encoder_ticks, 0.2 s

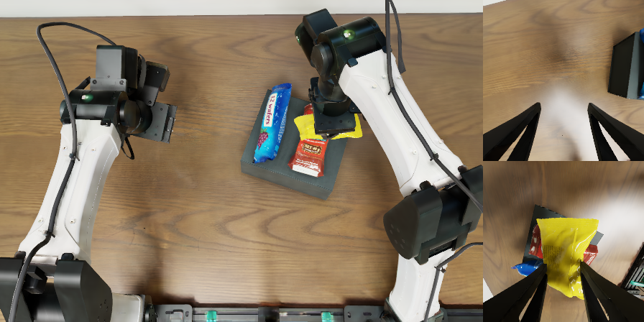R joints 23 118 117 -91 3 109, 359 -112 188, 0 -6 -100, -100 -7 0, 43. L joints -3 91 78 -53 5 11, 373 219 185, 39 -10 -91, -24 -97 0, 66. Camera 32 31 899, 34 2 -94, 1 -100 -2
2313,3388,3382,1017,2085,3293,43,2013,3080,2933,1439,2110,2174,66

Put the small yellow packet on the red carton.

2315,3380,3362,1033,2085,3295,41,2013,3080,2933,1439,2110,2174,66
